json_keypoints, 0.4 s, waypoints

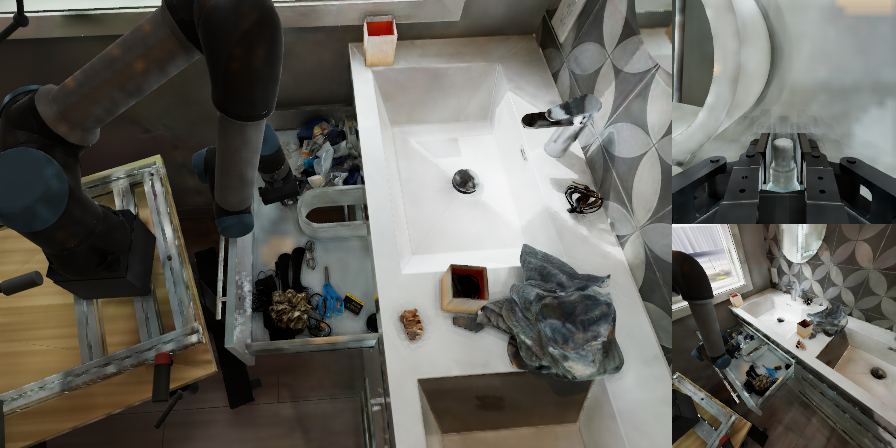R 371 223 -234, 14 3 -99, -98 -17 -14, 19. Camera 453 -383 794, 4 45 -89, 100 -7 0
{"arm": {"points": [354.0, 219.7, -115.4, 389.7, 226.1, -231.4, 351.3, 219.4, -236.9]}}

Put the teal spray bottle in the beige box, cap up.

{"arm": {"points": [352.2, 219.6, -98.8, 378.6, 224.5, -216.2, 358.7, 221.0, -219.0]}}
